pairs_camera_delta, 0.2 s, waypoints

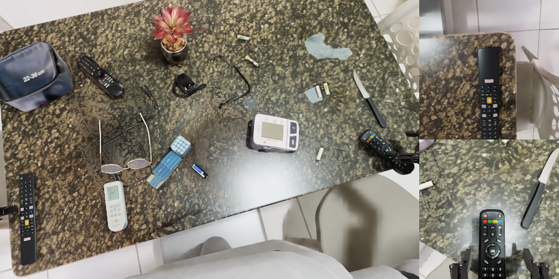R 501 12 696, -35 -11 93, 72 -67 19, 70. L -480 170 613, -4 11 99, -98 20 -6, 51. Camera 748, 0 -27 -96

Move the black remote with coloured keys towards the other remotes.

R: position x=-4 y=+10 z=+27 rotation rx=+0.0 ry=-0.4 rz=+0.3 | L: position x=+0 y=+0 z=+0 rotation rx=+0.1 ry=+0.0 rz=+0.0 grip=+1
